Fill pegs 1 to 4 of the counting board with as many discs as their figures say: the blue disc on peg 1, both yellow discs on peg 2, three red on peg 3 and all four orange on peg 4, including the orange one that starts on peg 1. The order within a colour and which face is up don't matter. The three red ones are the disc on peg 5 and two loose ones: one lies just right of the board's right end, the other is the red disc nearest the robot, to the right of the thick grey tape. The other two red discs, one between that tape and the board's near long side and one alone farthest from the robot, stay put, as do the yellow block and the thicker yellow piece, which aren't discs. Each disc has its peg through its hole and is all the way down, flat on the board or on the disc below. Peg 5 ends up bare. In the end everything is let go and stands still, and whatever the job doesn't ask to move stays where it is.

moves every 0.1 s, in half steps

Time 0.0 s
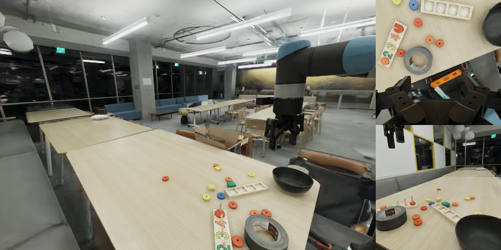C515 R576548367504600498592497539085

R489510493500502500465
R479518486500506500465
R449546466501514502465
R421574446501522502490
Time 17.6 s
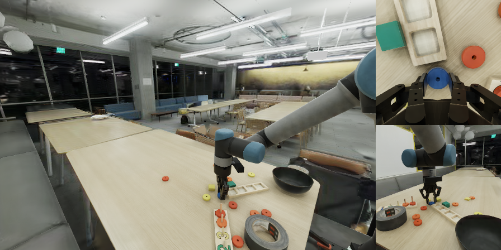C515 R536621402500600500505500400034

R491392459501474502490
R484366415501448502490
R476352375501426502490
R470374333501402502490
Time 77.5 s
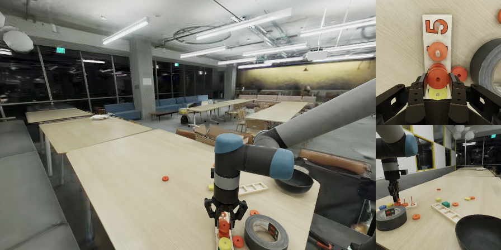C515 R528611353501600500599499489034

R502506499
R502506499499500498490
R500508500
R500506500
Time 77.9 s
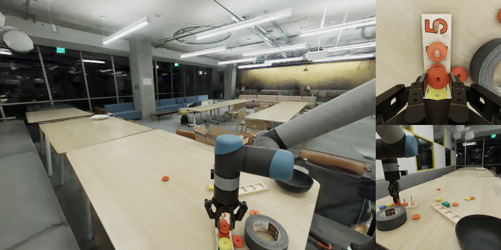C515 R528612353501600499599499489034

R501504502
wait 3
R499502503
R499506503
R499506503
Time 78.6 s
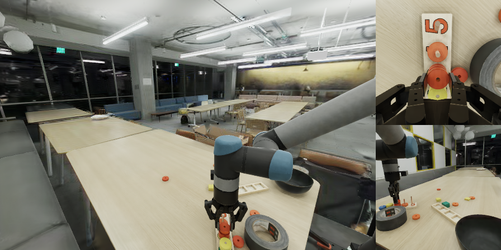C515 R528612353502600499599498489034

R499506503
R499504503500500500516
R499504503500500500516
R501502502500500500516
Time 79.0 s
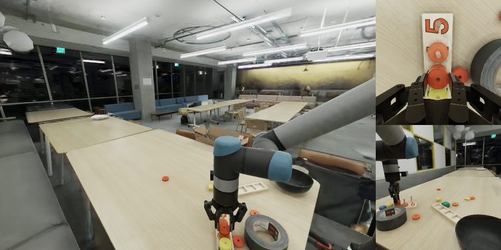C515 R528613353502600499599498489034

R501502502500500500516
R501500502500500500516
hold
hold
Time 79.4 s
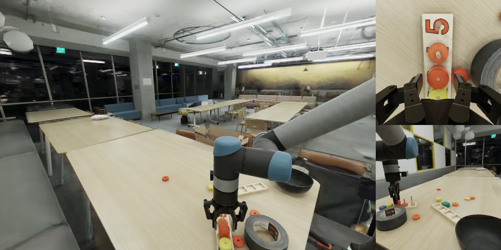C515 R528613353502600499599498489050

hold
R500484500
R502470499
R521440512
R535414524
R575420549
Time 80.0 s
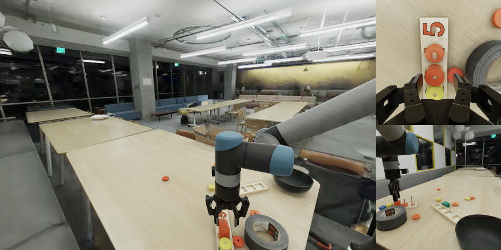C515 R531608354503600499599497489050

R608434572501500504500
R644456592
R668474607
R664494602501500504500
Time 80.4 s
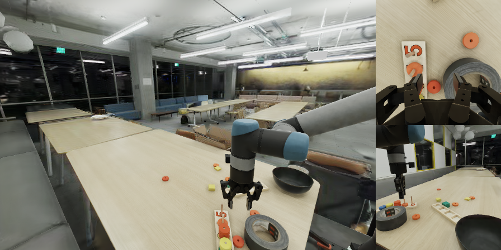C515 R546602365502600499599498489050

R653510593
R617536569
R583556548
R551558527
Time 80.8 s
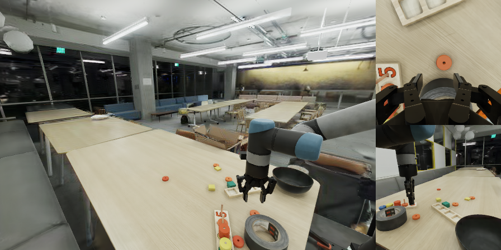C515 R561605374501600499599499489050

R528554516
R513536506
R505522503
R503512501
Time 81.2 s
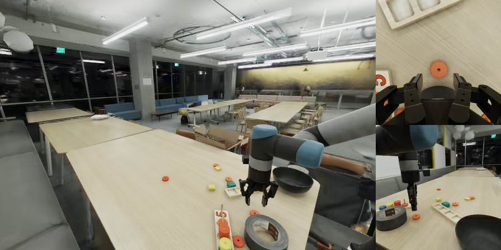C515 R564610375501600500599499489050

R500506500
hold
hold
hold
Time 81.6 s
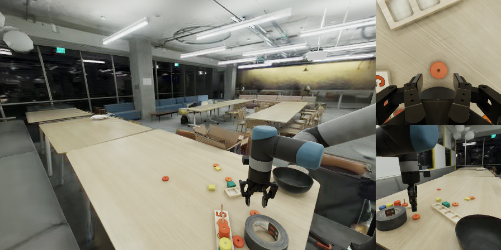C515 R564611376500600500599500489050

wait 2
R500504500
R502510499
R502526499
R504540499
R503552501
R503560501
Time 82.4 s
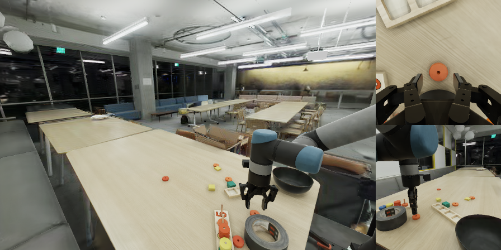C515 R564615375500600500599500489050

R503554501
R502546499
R502530499
R500518500
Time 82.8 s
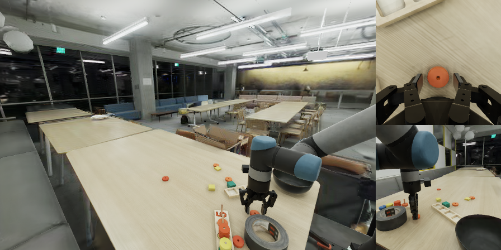C515 R564621375500600500599500489050

R500510500
R500504500
hold
hold
hold
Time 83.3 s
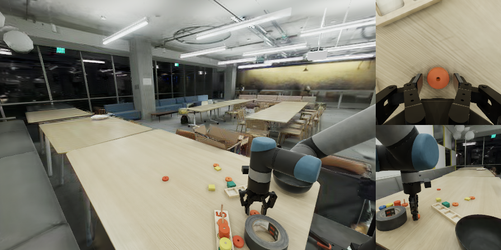C515 R564622375500600500599500489050

R500500500501500502460
R500502500501500502460
R500500500501500502460
hold
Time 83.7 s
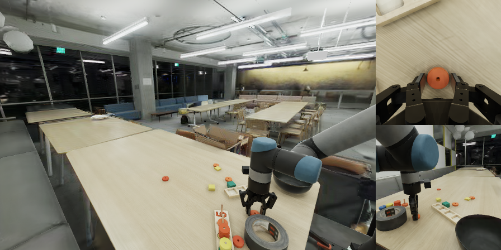C515 R564622375500600500599500489038

R501498502502500499460
R501498502502500499466
R501484502500500500466
R500472500500500500466
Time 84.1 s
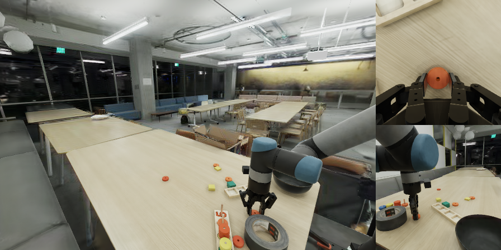C515 R565622375500600500599500489034

R497436499
R494404500
R472378492
R453360484
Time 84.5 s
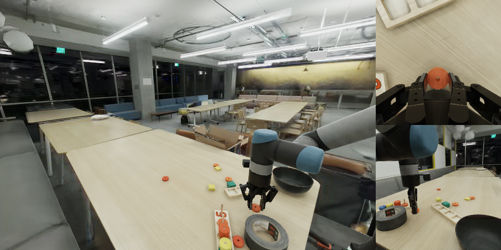C515 R564612375500600500599500489034

R412374468
R380392455
R349426445
R329454436
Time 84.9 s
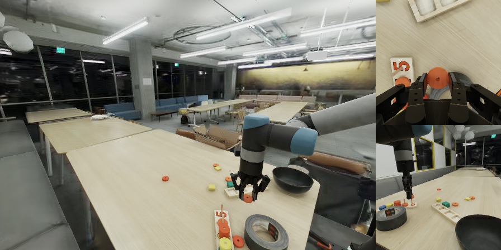C515 R551599371500600500599500489034

R339484439
R353508445
R391534458
R423552471
